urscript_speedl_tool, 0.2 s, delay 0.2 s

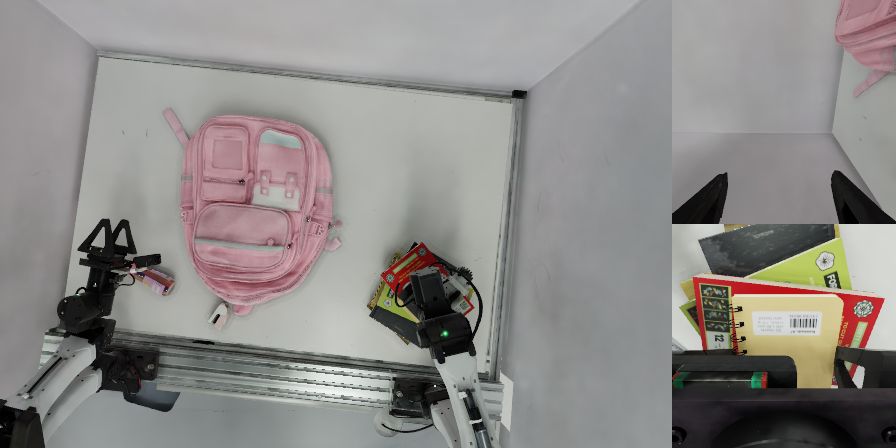R 194 1014 -128, 10 99 10, -70 0 71, 86. L -485 967 38, 20 -3 98, 0 100 3, 79. Camera 1174, -1 100 4, 100 1 0

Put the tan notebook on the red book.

speedl(in_tool([0.000, -0.001, 0.003, 0.00, 0.00, 0.00]), a=5) # right
rq_move(40) # right
speedl(in_tool([0.000, 0.000, 0.000, 0.00, 0.00, 0.00]), a=5) # left
rq_move(43) # left
